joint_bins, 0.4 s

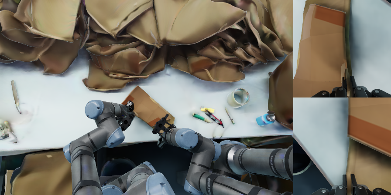R joints -24 -80 -157 -18 86 16, 262 -14 20, 17 20 -97, 76 -65 0, 9. L joints -63 -86 -144 -46 63 162, 382 136 45, 12 -45 -88, -69 60 -40, 9. Camera 140 108 1096, 29 -5 -95, -6 -100 3

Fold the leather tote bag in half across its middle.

128 128 128 128 128 128 1 129 127 127 130 128 129 1
